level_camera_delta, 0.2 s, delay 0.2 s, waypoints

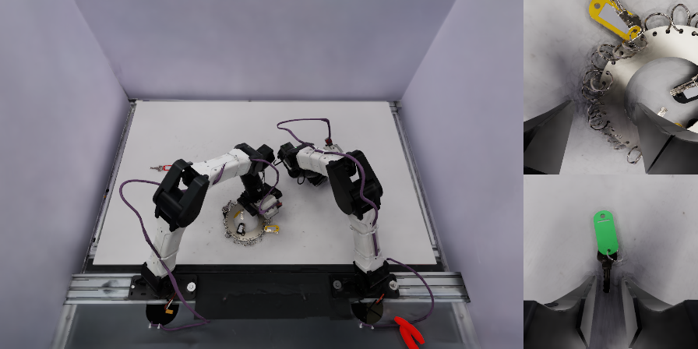R 224 944 553, 74 57 37, 46 -2 -89, 29. L -10 935 419, 31 87 -39, -79 1 -61, 67. Camera 964, 0 86 51, 100 0 0

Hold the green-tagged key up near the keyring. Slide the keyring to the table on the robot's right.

R500508500500501501499 L502509498499498502499
